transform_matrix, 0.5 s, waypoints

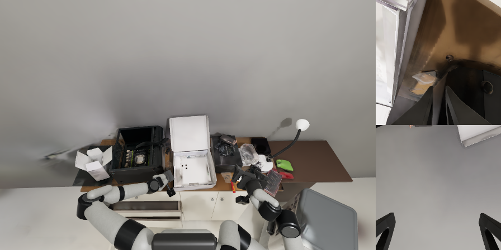R 283 -253 436, 93 2 -37, 10 94 31, 89. L 414 149 74, 50 4 -86, -42 88 -21, 13. Camera -73 -32 1127, 66 4 -75, 2 -100 -3
right matrix: -0.352 0.104 0.930 0.283 0.328 0.944 0.019 -0.253 -0.877 0.312 -0.366 0.436; gripper: 0.089
left matrix: -0.753 -0.423 0.504 0.414 -0.470 0.882 0.037 0.149 -0.460 -0.209 -0.863 0.074; gripper: 0.013

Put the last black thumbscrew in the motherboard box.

left matrix: -0.757 -0.423 0.498 0.422 -0.471 0.882 0.033 0.159 -0.453 -0.210 -0.866 0.032
